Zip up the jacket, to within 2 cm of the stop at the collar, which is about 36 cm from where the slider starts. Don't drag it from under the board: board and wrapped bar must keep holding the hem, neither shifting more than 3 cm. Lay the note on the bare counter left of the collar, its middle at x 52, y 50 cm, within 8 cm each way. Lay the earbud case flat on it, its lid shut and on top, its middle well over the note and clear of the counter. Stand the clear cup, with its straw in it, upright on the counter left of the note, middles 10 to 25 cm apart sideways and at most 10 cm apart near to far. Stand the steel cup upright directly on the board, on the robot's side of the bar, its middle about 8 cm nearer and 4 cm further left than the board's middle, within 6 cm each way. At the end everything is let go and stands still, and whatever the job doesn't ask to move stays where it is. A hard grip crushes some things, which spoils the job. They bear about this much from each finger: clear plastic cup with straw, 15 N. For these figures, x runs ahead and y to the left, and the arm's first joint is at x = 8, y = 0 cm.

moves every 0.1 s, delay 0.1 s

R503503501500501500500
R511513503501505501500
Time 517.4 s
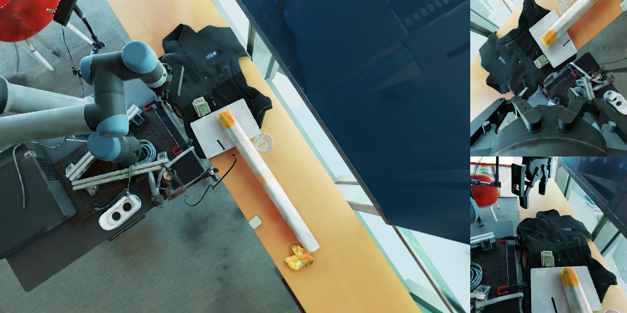C585 R440731327501600501485501401085

R523529507501512502500
R535549510502519504500
R545571514502527506500
R550591516502533508500
R550608517502538510500
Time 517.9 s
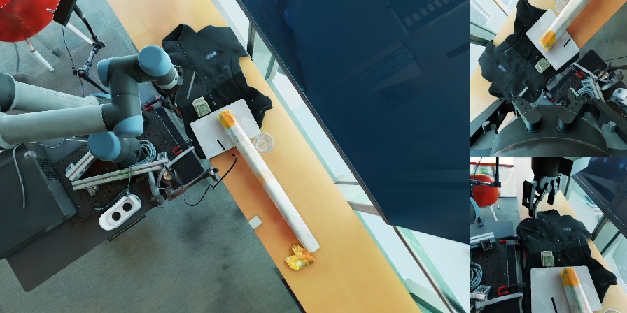C585 R448740330499600503472502404085

R545621518501542511500
R531597513501533509500
R523601512500534509500
R514604511499535509500
R507610510499537510500
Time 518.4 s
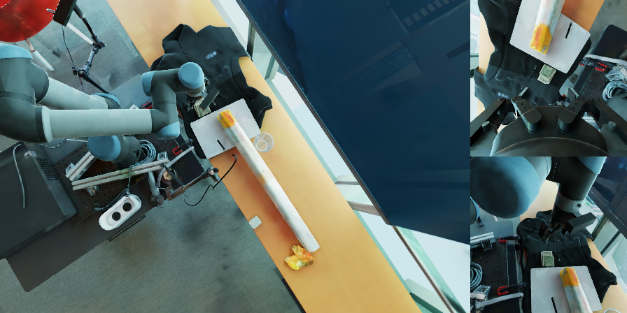C585 R461771335491599506438499422085

R499610509498538510500
R493601508498535510500
R488585506498530509500
R488564504499522507500
R490542502499514505500
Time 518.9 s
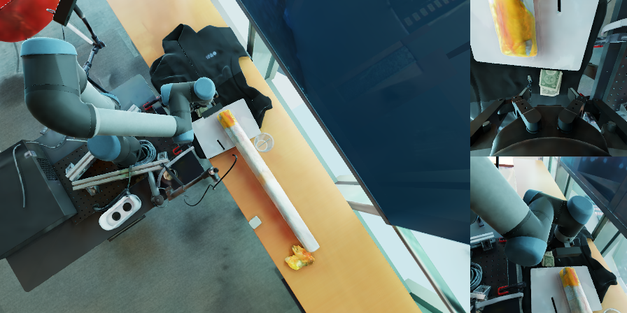C585 R462801337485598509414491449085

R492525501499508503500
R494514500500504502500
R496508500
R496504500
R497503500
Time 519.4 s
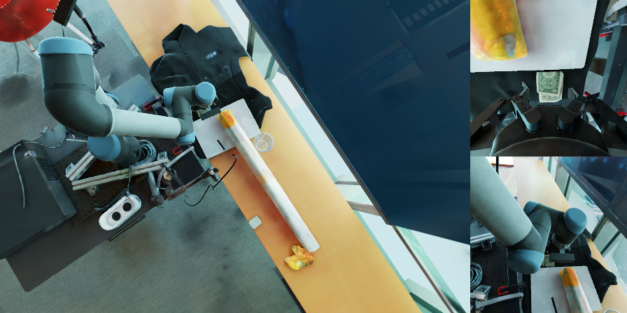C585 R460809338483598510410489457085

R497502499
R498501499
hold
hold
hold
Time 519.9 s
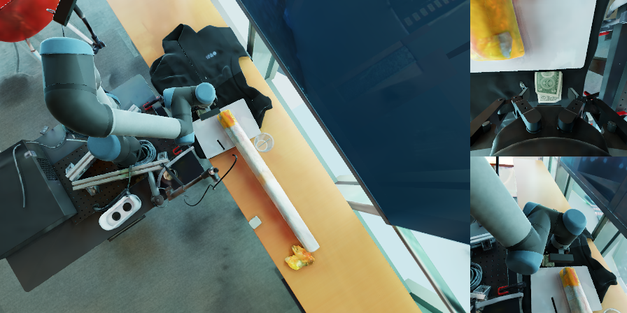C585 R460810338482598510410488458085

hold
R501501500499500500491
R500502500499500500491
R500503500498500500491
R500503500
R501503500
R501503499498500499500
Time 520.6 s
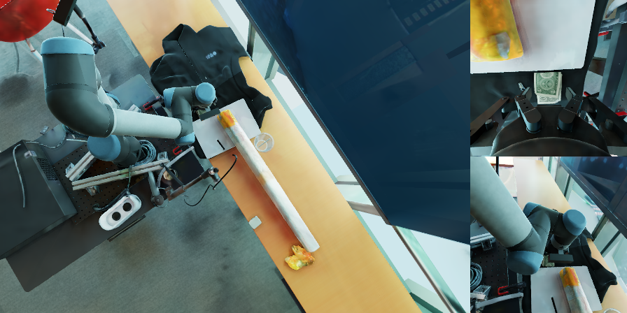C585 R459810337482598509410487458076

R501503499
R501504499497500499500
R500504500
R500504500
R500504500498499499500
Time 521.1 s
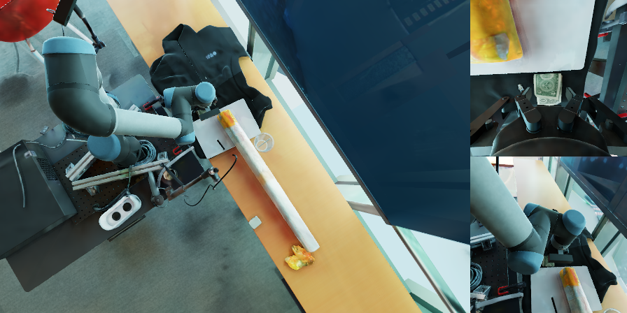C585 R459811337483598507410487458076

R500504500498499499500
R500504499
R500504500498500500500
R500504500
R500504500
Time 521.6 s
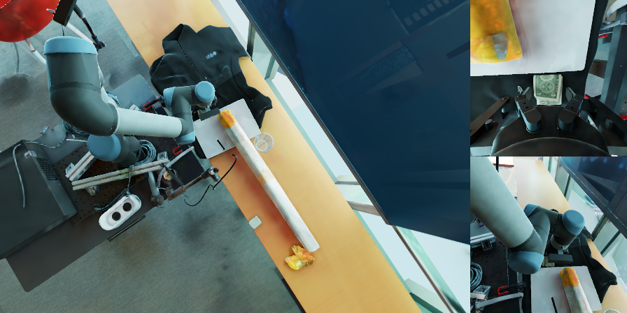C585 R459812337483598505410487458076

R500503501
R500503501
R500503501
R500504501
R500504501
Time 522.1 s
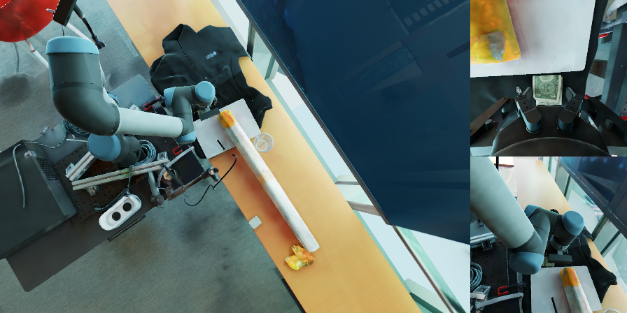C585 R459813337483598505410486459076

R500504501
R500504501
R500504501
R499504501
R499504501
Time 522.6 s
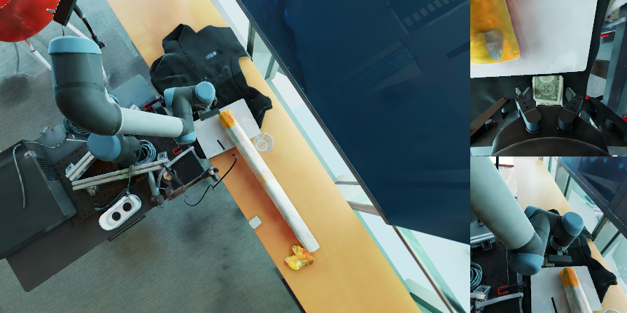C585 R459815337483598505410486459076

R499504501
R499504501
R499504501
R499504501
R499504501
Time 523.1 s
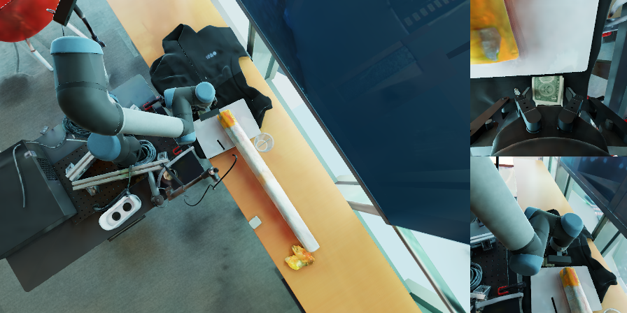C585 R459816337483598505410486459076

R499504501
R499504501
R500503501
R500502501
hold
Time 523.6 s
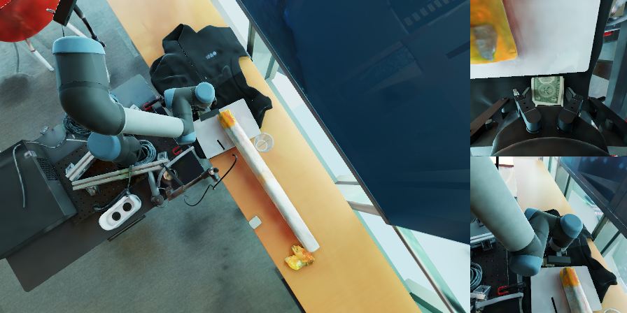C585 R459817337483598505410486459076

hold
hold
R500500501500499499470
R500500501500499499470
R500500500500500500470
hold
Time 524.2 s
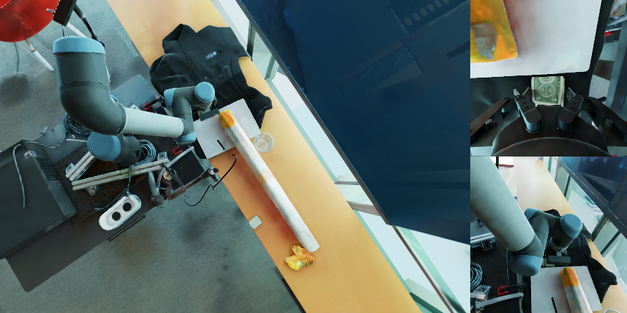C585 R459817337483598505410487458069

R499500499500500500483
R499500499500500500484
R499500500500500500484
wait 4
R499494499
R499488499
R499470500
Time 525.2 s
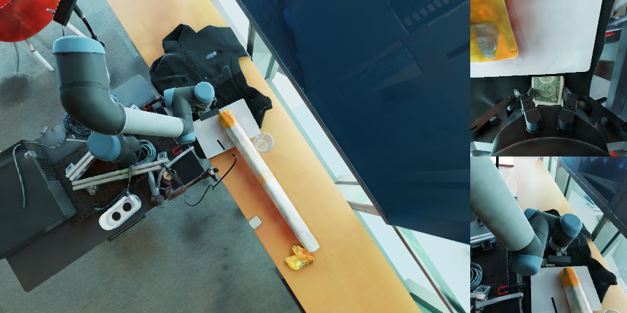C585 R459817337484599504410487458062

R500454500
R500440500
R501431500
R501444500
R501460500
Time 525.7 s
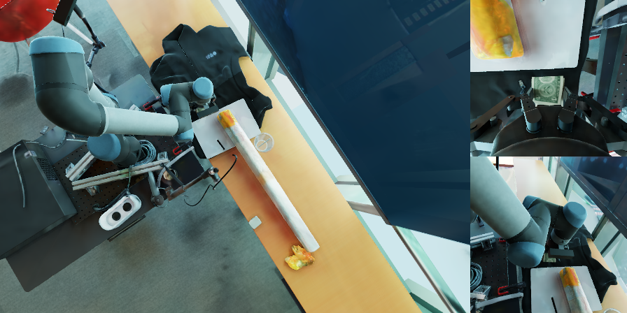C585 R459804337483598504410487458062

R500476500
R500486500
R501493500
hold
R501502500
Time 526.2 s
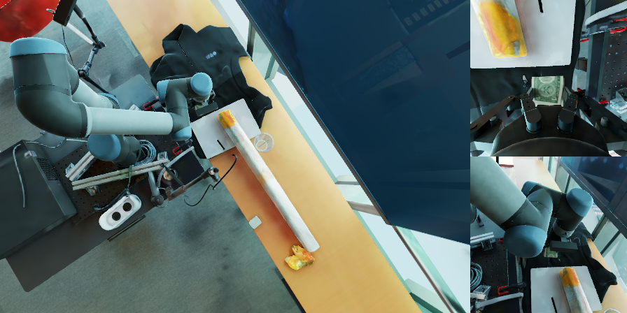C585 R458795337483599504410487458062

R501504500
R500504500
R500504500
R500504499
R499503499
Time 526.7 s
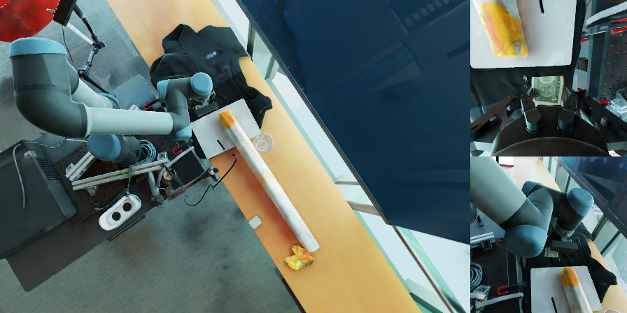C585 R459795337484599505410487458062

R499502499
hold
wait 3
R501499505
R502499519499498500490
R504500542498496499490
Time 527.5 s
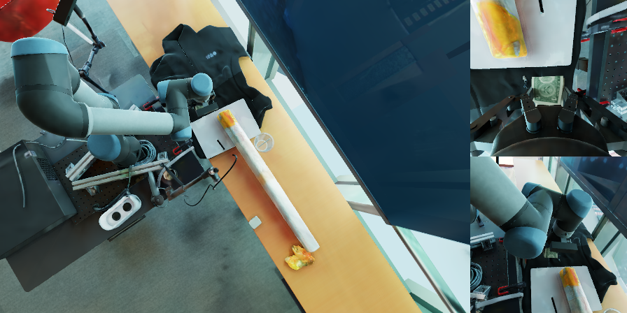C585 R459796337483599505410487458062

R504501570497493497490
R500502600496490496490
R490505628496488494490
R489504607497490495490
R474507625498489494490
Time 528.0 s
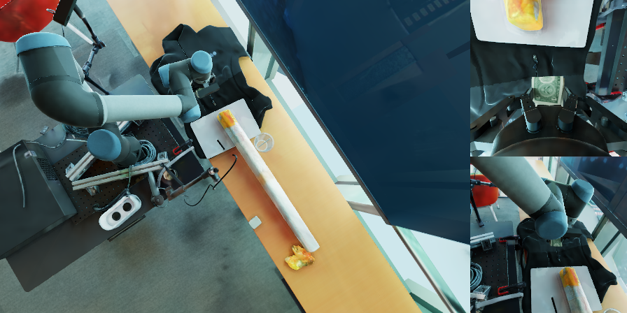C585 R459797359486599500413488452062

R455510640499488493490
R459509615499490494490
R439512630500489494490
R451510596500492495490
R430513610501491495490
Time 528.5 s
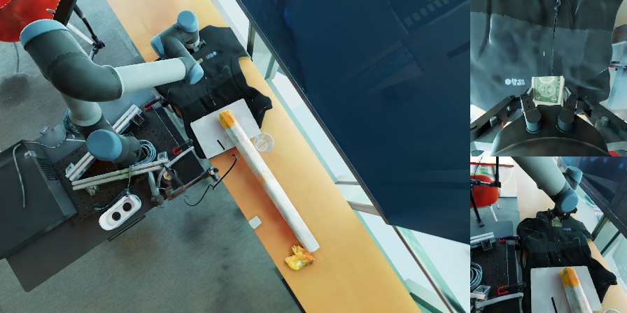C585 R448799396492600497419492443062

R444510582501493496490
R423514595502492495490
R407516600502491495490
R422513581502493496490
R413514579502492496490
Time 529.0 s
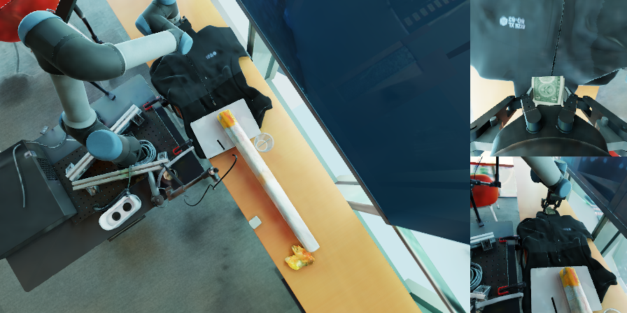C585 R428803424496600498423496436062

R418514567502493497490
R430512554502494497490
R449508538502496498490
R468505523
R483502513
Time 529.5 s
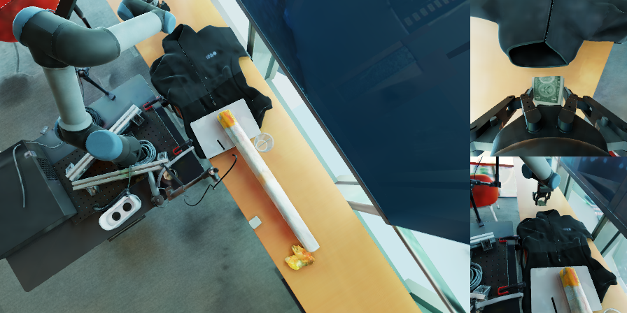C585 R406807442499600499428499431062

R491501507
R496500505
R498500503
R499500503
hold
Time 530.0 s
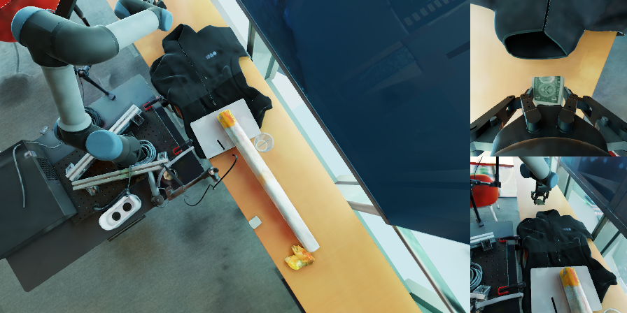C585 R403808445500600500428500430062

hold
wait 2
R500506499
R500512499
R500517499
R500522498
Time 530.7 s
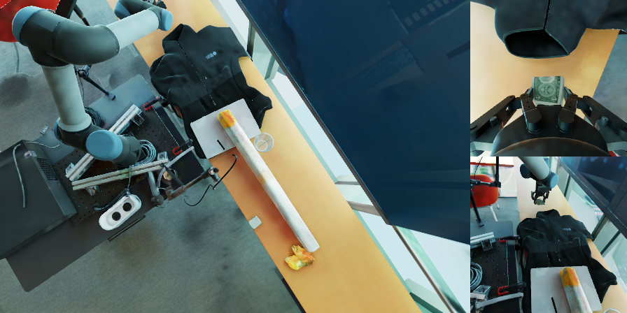C585 R403809445500600500428500430062

R500524498
R500525498
R500522498
R500522498
R500522498
